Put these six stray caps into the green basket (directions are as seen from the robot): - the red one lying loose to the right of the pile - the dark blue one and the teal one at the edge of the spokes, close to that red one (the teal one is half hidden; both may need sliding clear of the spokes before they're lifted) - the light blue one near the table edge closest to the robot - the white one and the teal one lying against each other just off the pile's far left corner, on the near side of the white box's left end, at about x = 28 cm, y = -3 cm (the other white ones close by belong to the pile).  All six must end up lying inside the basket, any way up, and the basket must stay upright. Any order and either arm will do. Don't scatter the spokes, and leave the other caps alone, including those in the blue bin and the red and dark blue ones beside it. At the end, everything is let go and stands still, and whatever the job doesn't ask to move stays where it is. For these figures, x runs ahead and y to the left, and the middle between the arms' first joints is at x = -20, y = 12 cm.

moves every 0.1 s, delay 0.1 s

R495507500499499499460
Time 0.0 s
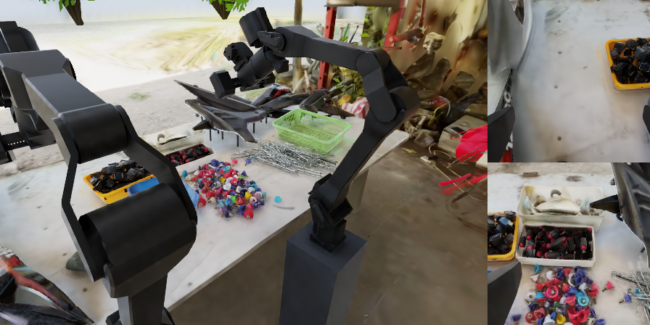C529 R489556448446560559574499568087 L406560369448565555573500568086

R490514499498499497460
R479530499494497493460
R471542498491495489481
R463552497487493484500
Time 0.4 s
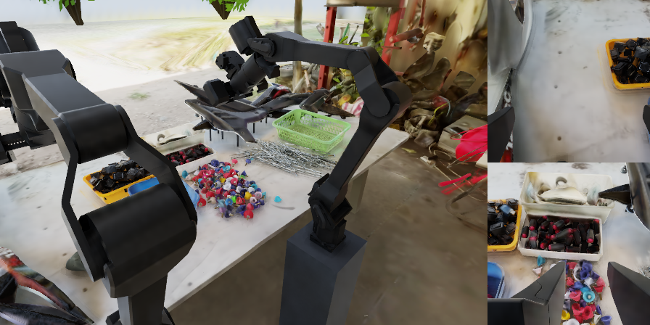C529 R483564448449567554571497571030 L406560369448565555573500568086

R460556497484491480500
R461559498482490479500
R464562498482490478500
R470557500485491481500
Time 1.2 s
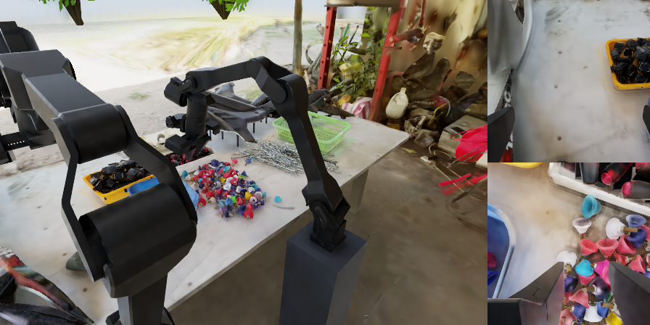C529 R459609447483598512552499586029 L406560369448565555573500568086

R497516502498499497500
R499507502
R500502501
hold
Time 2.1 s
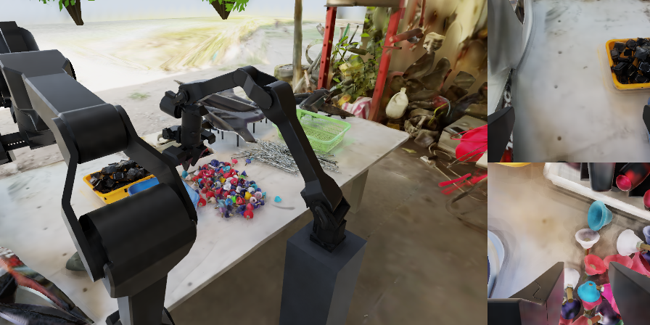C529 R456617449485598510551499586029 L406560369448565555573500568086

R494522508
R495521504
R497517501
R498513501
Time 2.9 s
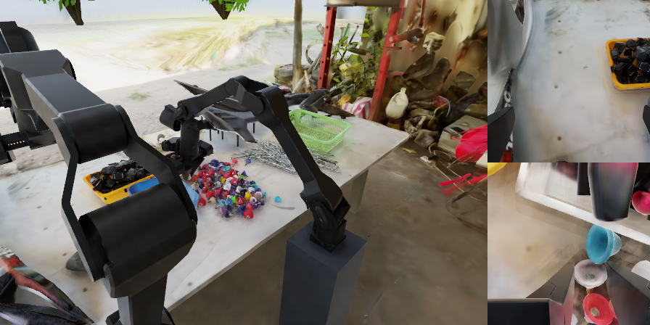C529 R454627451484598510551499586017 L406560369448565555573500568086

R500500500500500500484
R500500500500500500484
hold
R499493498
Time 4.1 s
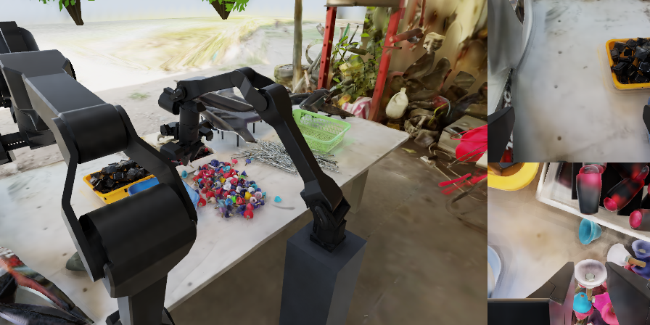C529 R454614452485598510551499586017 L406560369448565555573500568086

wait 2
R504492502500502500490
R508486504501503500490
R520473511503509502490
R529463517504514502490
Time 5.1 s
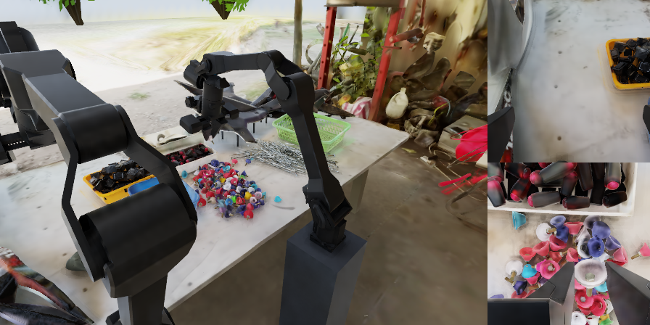C529 R475596464485596524577496564017 L406560369448565555573500568086

R566495537509535505490
R566498537510536505490
R567499537510537505490
R568500537510536505490
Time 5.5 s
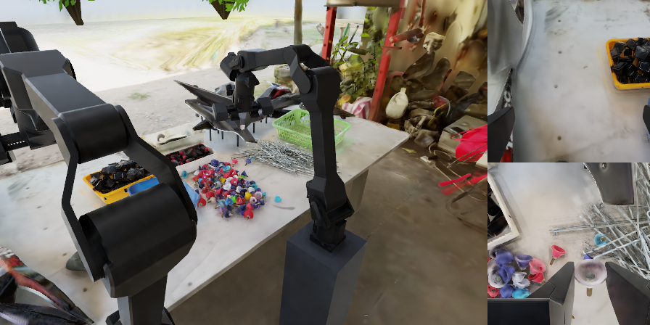C529 R504593481498590544599496513017 L406560369448565555573500568086

R567500536509533505490
R566500536508531505490
R559499532507525504490
R552500528506521503490
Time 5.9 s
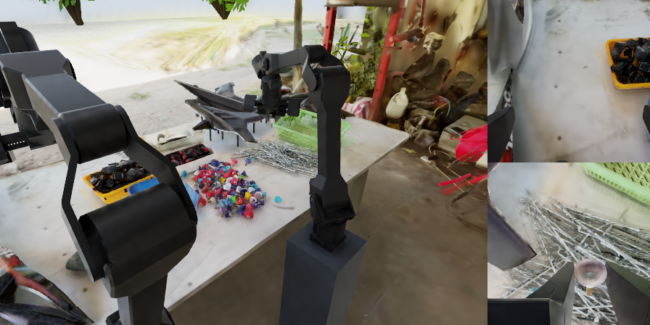C529 R531593495513585552595504469017 L406560369448565555573500568086

R541500523504515502490
R533501518502510502490
R522500512501506501490
R514499508501504501490
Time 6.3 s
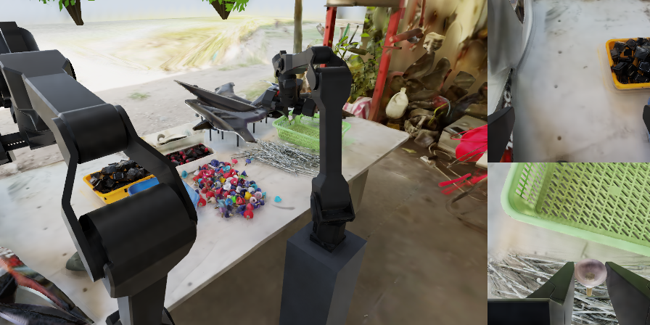C529 R545593503520583552589507455017 L406560369448565555573500568086

R506500504
R502500501
hold
hold
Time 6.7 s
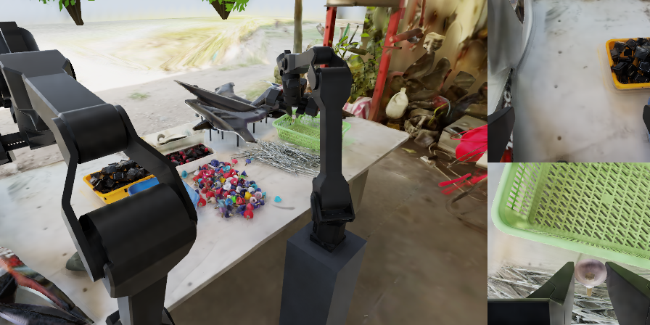C529 R546593503520583552588507454017 L406560369448565555573500568086

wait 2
R506501505
R511501509501501500490
R525502519501505500490
R534502527501508501490
R544505535501511501490
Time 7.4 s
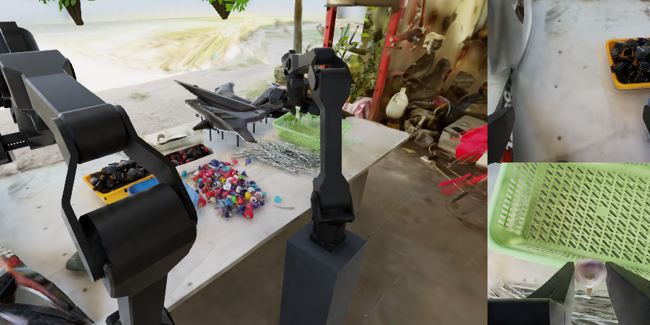C529 R554594510523582552585509449017 L406560369448565555573500568086

R548509539501512502490
R540518535501509501490
R533525529500505501490
R522534523
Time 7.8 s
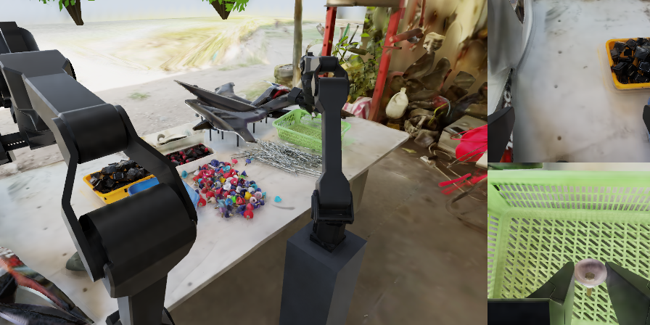C529 R571601524528582549578510438017 L406560369448565555573500568086

R516538519
R510535513
R507530510
R504521506
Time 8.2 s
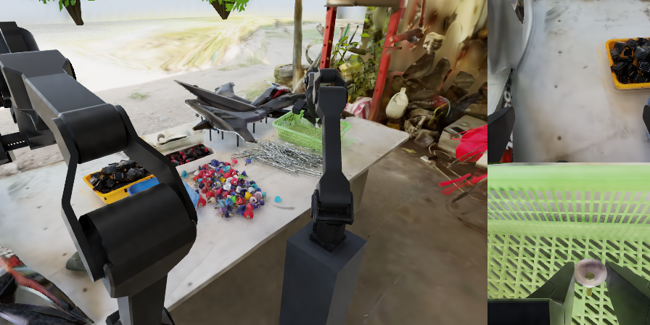C529 R576615530528583549578511438017 L406560369448565555573500568086

R503514504
R502506501500500500515
R502502500500500500515
R500500500500500499514
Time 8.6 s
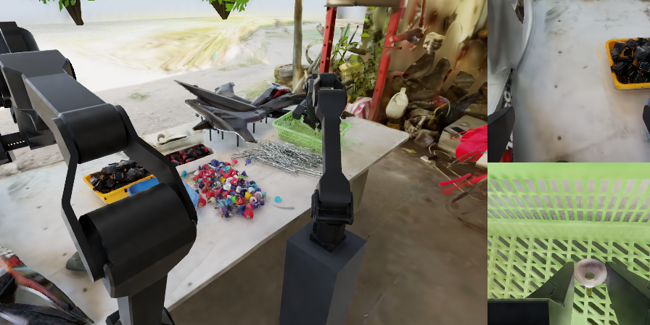C529 R576618531528583549578511438034 L406560369448565555573500568086

hold
hold
hold
hold
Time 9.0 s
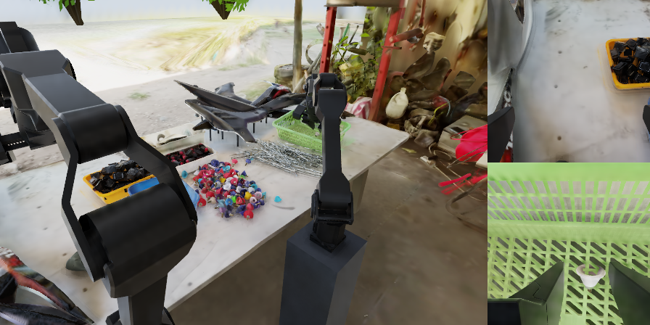C529 R577618531528582549578510438030 L406560369448565555573500568086

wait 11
R498493498
R497485495
R491468487
R484456482
R466459471499496500500
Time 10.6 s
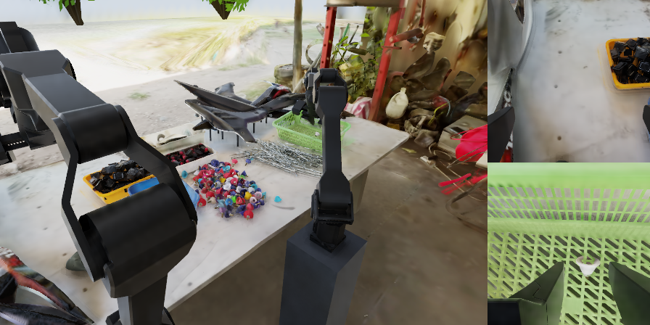C529 R574610528528582549578510438030 L406560369448565555573500568086

R453466464498492500500
R441483460497485500500
R437496460496480499500
R435502460496477499500
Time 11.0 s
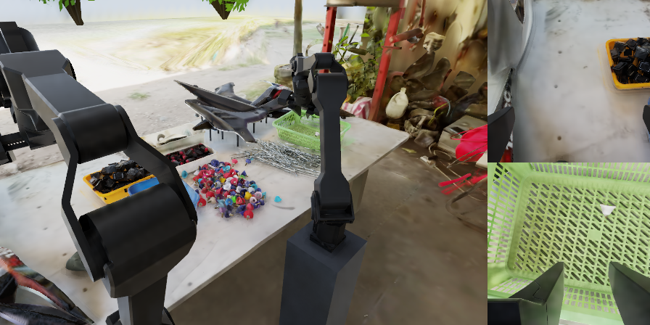C529 R552598512520584551588508453030 L406560369448565555573500568086

R435502459495475499500
R435501459495473498500
R434502459495471498500
R434501459494470498500
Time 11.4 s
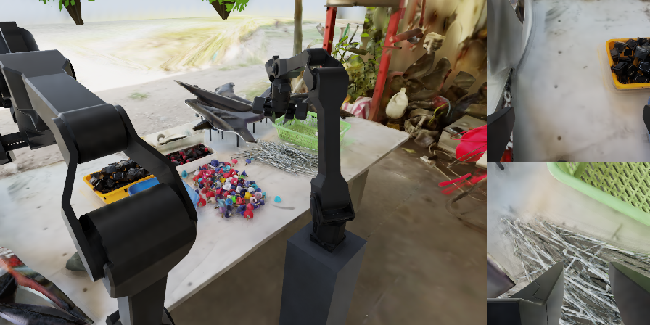C529 R529598498505587550598505482030 L406560369448565555573500568086

R434501458494469499500
R435501459494469499500
R435502459494469499500
R436502459494471498500
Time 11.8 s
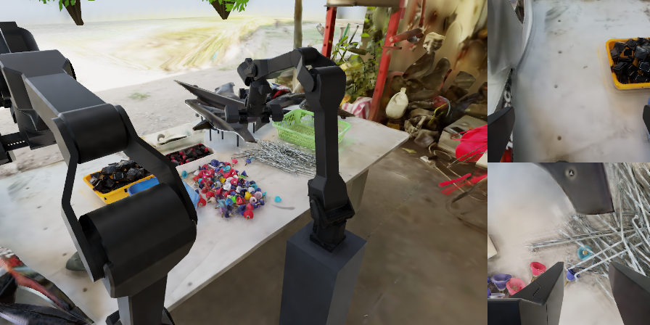C529 R502599481487591540597503525030 L406560369448565555573500568086

R435502458494471498500
R436506459495474499500
R439512460496476499500
R447520466496480499500
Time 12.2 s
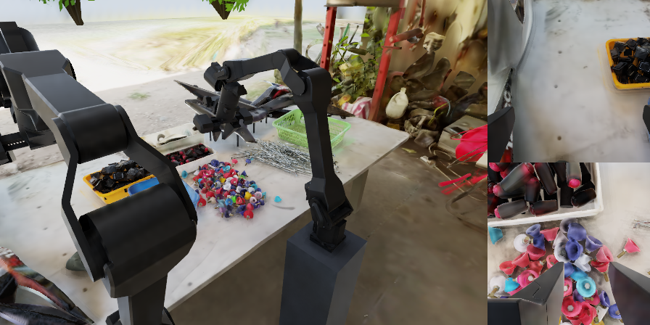C529 R474601463475594524578505562030 L406560369448565555573500568086

R455525471497484499500
R468525480498489499500
R476524485498492499500
R486518491499495500500
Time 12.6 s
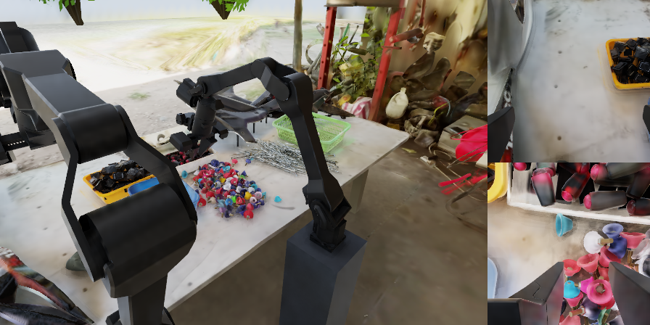C529 R460611453473595516566507575030 L406560369448565555573500568086

R491512494499497500500
R496506498
R499502499
hold
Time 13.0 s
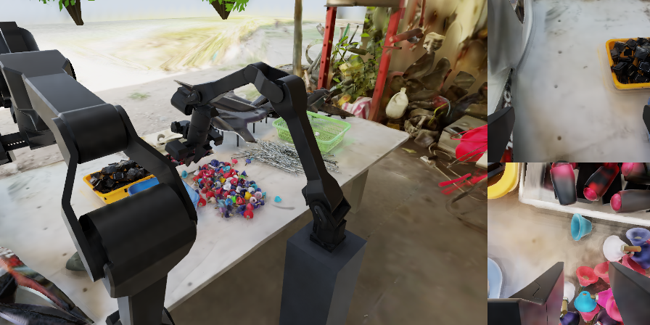C529 R457614452472595514564507576030 L406560369448565555573500568086

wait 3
R494505503501501501500
R490511507500503501500
R488517508500504500500
R488518508500504500500
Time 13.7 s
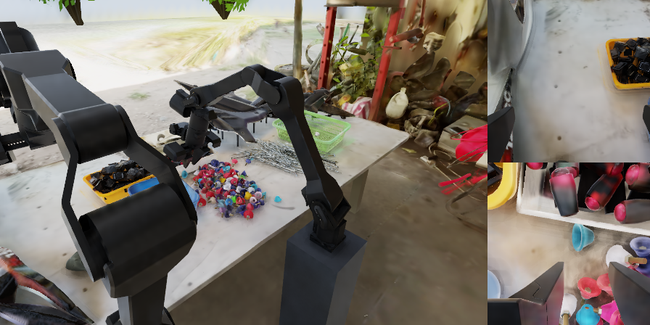C529 R455618454472595515566508574030 L406560369448565555573500568086

R490521506
R492520504
R495515503
R497512502
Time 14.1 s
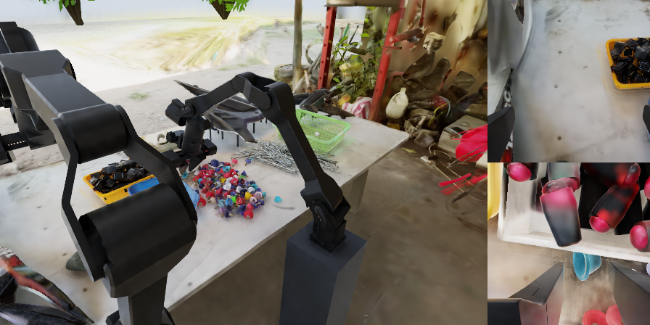C529 R451626456472595516568507573030 L406560369448565555573500568086

R498506500500500500470
R500502500500500500470
R500500500500500500484
R500501500500500500487
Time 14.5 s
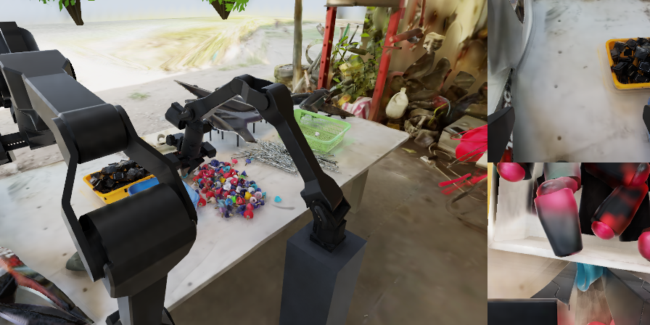C529 R451627456472595516568507573013 L406560369448565555573500568086

R500501500500500500487
R500500500500500500487
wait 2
R502496497
R503491495
R505485493
R506480493
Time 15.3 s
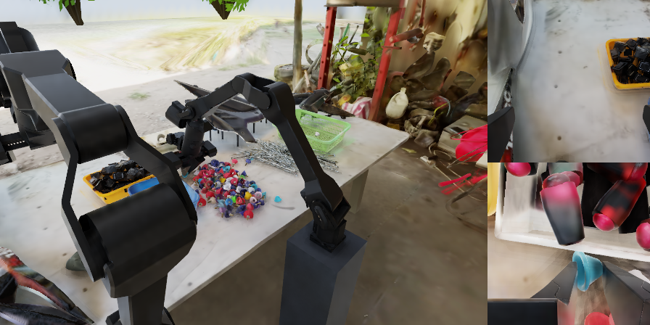C529 R452624454472595516567508573013 L406560369448565555573500568086

R509478495
R509476497
R508482499
R505488500
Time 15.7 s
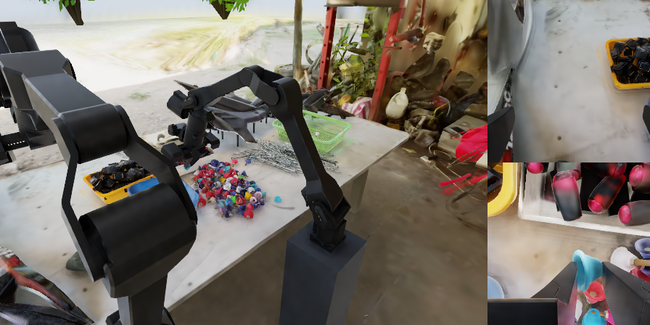C529 R455615453472595516568508573013 L406560369448565555573500568086

R502495500
R501498501
hold
hold
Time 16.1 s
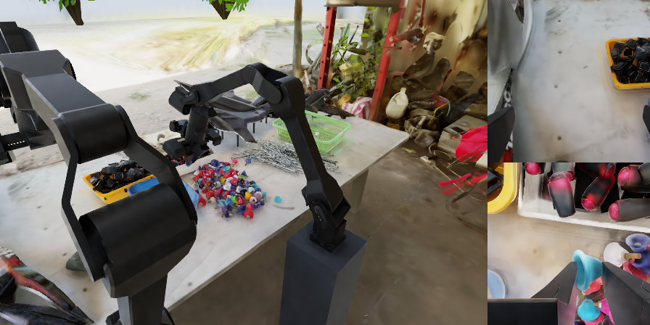C529 R456614453472595516568507573013 L406560369448565555573500568086

R504493503500501500490
R507487504500503500490
R518476511501507500490
R527468516501510500490
R542466525501516500490
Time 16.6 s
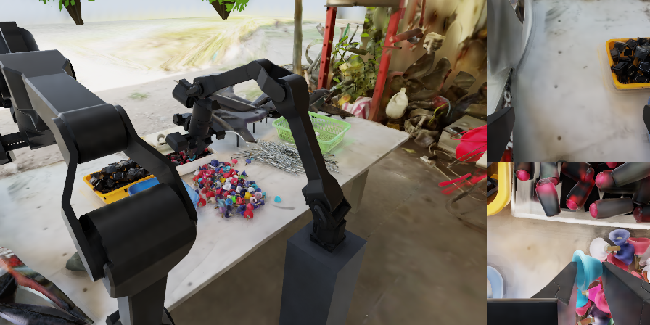C529 R462606457474595519573507568013 L406560369448565555573500568086

R551467531502520501490
R558477535503524501490
R560485535503525500490
R562495536502527500490
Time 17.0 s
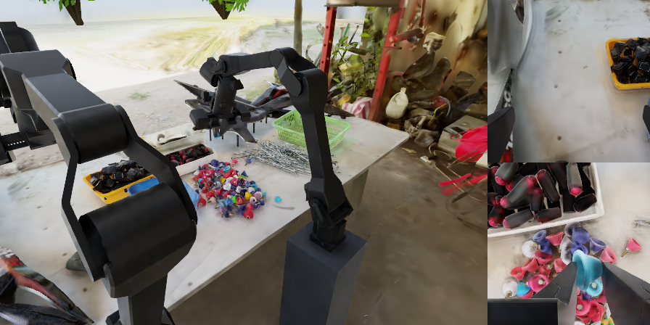C529 R481596468479594528588506546013 L406560369448565555573500568086

R562498537503528501490
R563500536503529501490
R563500536503530500490
R563499537503530501490
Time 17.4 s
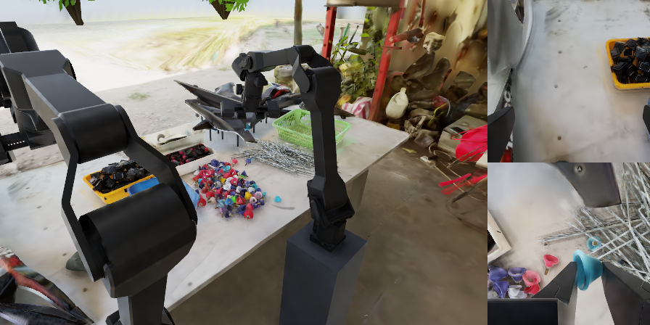C529 R509595485494592538600505504013 L406560369448565555573500568086

R563500537503529501490
R563499537503528501490
R562499536503527500490
R563500536503525500490
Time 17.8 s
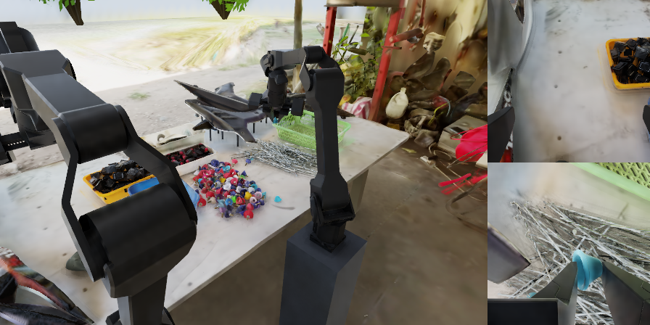C529 R534595500509591541594506465013 L406560369448565555573500568086

R563500536502523501490
R560505535502520501490
R555508534502517500490
R543520529501510500490
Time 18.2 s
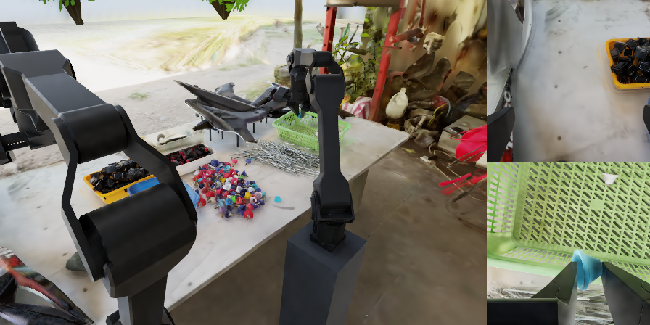C529 R558597514521589540580508441013 L406560369448565555573500568086

R533528524500505500490
R521537519
R515540516
R508537512
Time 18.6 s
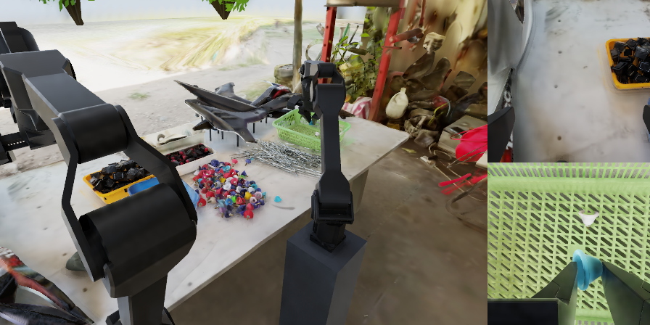C529 R568611522522589539577508437013 L406560369448565555573500568086

R506532508
R504521505
R504514504
R501506502500500500519
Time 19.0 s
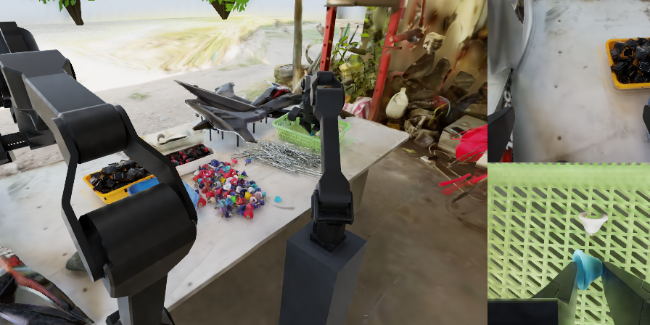C529 R570620524522590539577508437013 L406560369448565555573500568086

R500501501500500500519
R500499500500500500517
hold
hold
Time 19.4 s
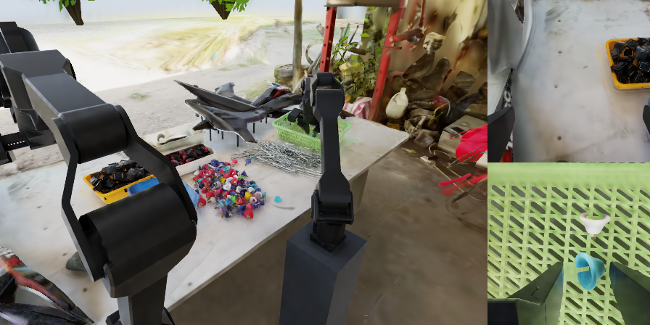C529 R570621524522590538577508437029 L406560369448565555573500568086

hold
hold
R499492498
R497485495
R493467489
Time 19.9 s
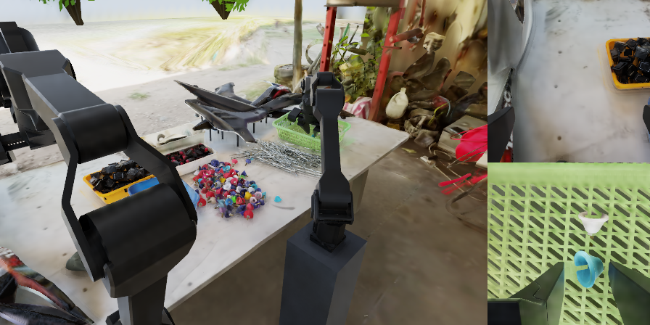C529 R570619524522590538577508437029 L406560369448565555573500568086

R488455485
R472453476500499500500
R458458470499497500500
R443479465496493501500
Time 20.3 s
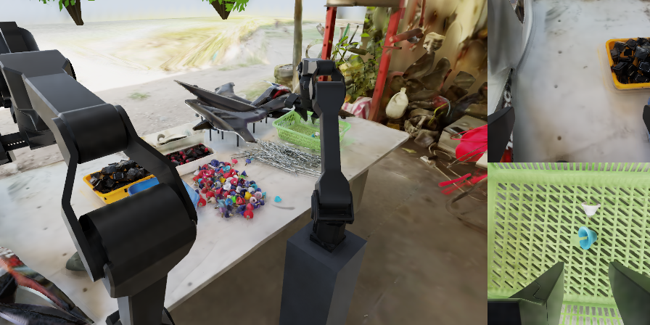C529 R559601515522590538579507439029 L406560369448565555573500568086

R436494463494491501500
R434503463493489501500
R433502464493487501500
R435503464492487501500
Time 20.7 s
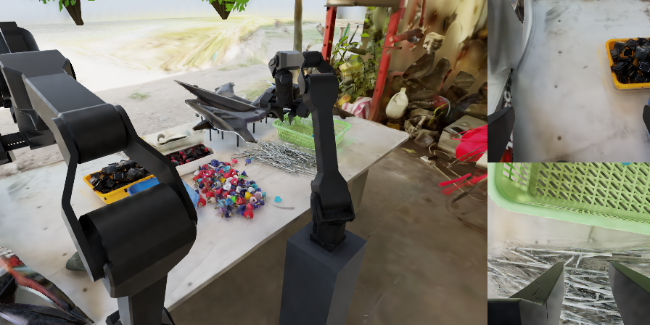C529 R537599502516593534586504449029 L406560369448565555573500568086

R434503463492486501500
R435508464493487502500
R437514465493487502500
R446522470494490501500
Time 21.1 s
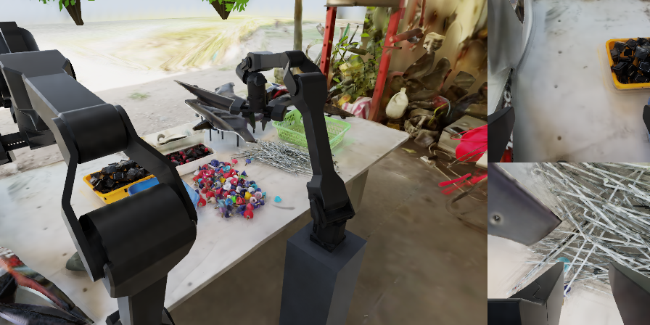C529 R507602486508596526595501468029 L406560369448565555573500568086

R455527475495492500500
R468528482497494500500
R476525487498496500500
R486518492
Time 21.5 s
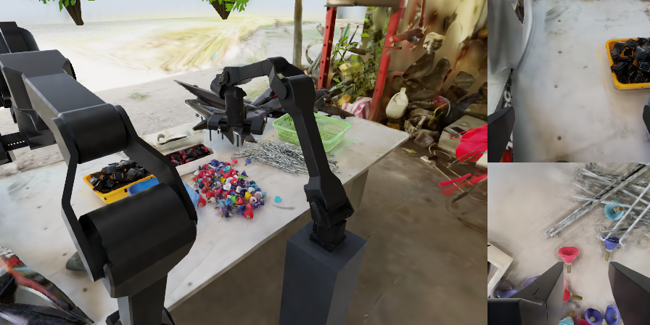C529 R494611478506597522597500476029 L406560369448565555573500568086

R492512496499499500500
R496507498
R499503500
hold
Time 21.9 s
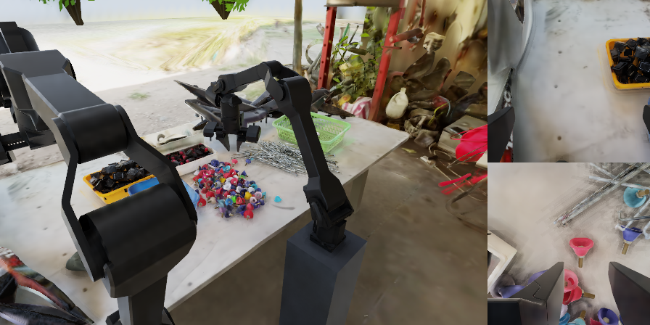C529 R491615477505598521597500477029 L406560369448565555573500568086

hold
R501507502
R501512503
R500518503
R500520504
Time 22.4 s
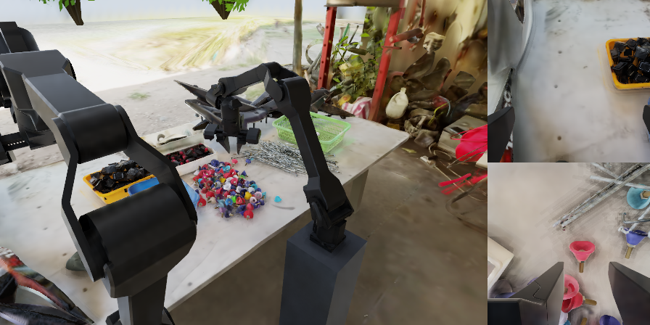C529 R491618477505598521597500477029 L406560369448565555573500568086

R500519504
R501518504
R501514503
R500510502
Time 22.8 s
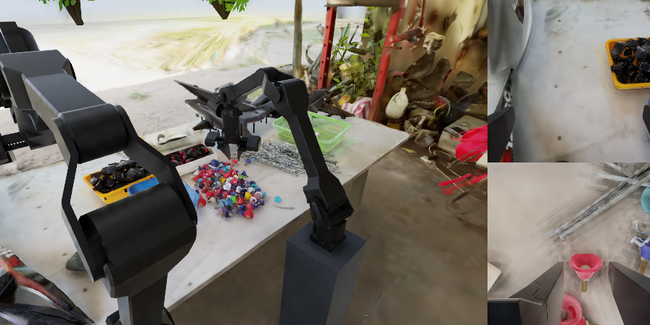C529 R491626479505598521597500477029 L406560369448565555573500568086

R500504502500500501470
R500502500500500500470
R500500500500500500482
R500500500500500500483
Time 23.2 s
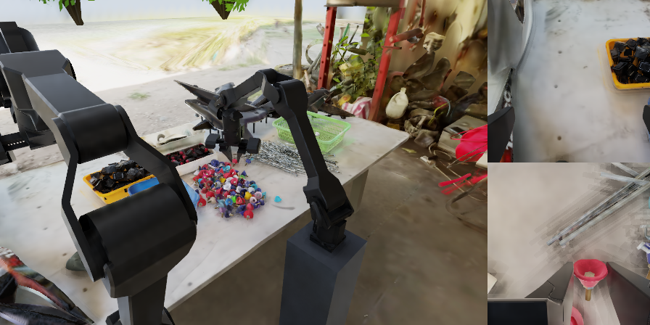C529 R492627479505598521597500477018 L406560369448565555573500568086

R501500500500500500483
R500500500500500500483
R500495500
R500490500
R500483500
R500479501
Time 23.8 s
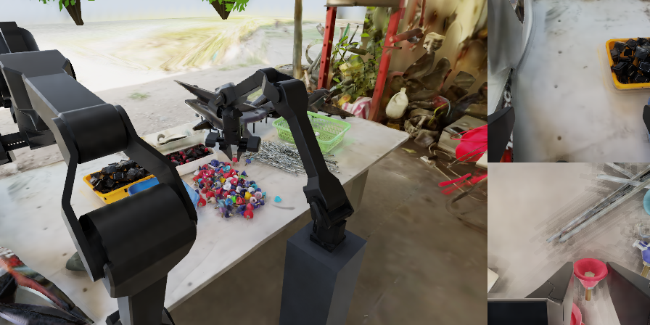C529 R492624479505598520597500477018 L406560369448565555573500568086

R503477502
R505476503
R504483503
R503488502
